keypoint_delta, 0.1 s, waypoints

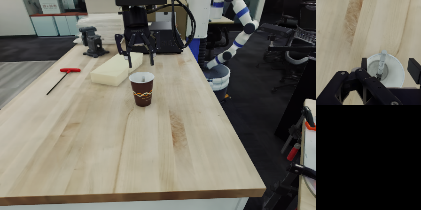R -57 225 559, 11 91 -41, -97 0 -24, 66. Camera 385, -1 56 83, 100 2 0

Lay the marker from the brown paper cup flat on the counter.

R502516492470500493530500507
